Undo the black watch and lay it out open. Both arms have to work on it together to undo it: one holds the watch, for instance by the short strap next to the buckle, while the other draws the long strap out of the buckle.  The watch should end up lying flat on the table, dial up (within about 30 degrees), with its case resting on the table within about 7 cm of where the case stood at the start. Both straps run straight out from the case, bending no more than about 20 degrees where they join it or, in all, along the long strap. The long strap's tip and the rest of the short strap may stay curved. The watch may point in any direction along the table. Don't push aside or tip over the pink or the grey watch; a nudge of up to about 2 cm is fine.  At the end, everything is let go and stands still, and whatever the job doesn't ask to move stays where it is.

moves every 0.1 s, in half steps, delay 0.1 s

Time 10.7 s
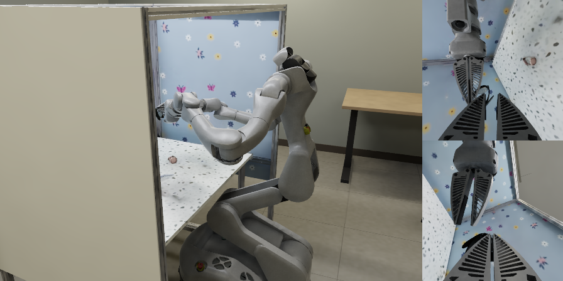C520 R437617694424488436487406532002e577648727 L445628686463545581507588454024e514600540

R498488496508498503498 L495494504494504507500e489508509
R498488496506498504498 L493494503494504507500e489510511
R499492498 L496494506
R498496501 L496496502
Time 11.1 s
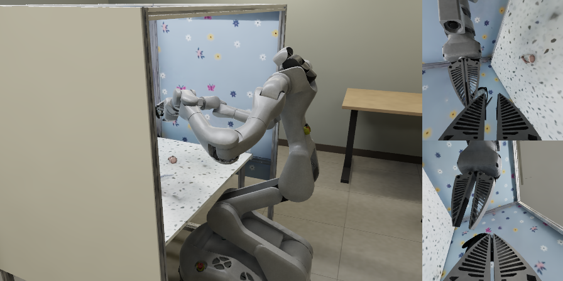C520 R437615693425489435489405529002e576648728 L444627686464547581503587451024e512600541

hold
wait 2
L496504506509500496500
L493506514519500492500
L492512518516500491500
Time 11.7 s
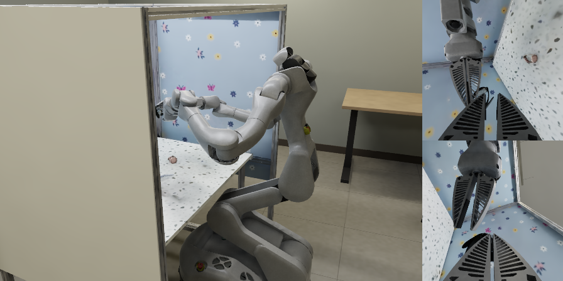C520 R437615694425489435489405529002e575647728 L443627688465542583505590456024e512602542

L494512517512500493500
L495506519509500496500
L493506520
L494506522
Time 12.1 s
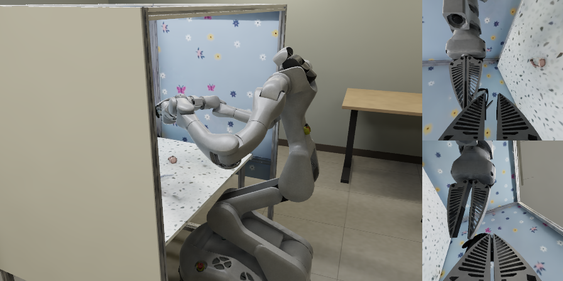C520 R437615694425489434489405529002e575647728 L443630691466539586508592461024e512607544

L491500521
L490498513
L491500510
L493502509
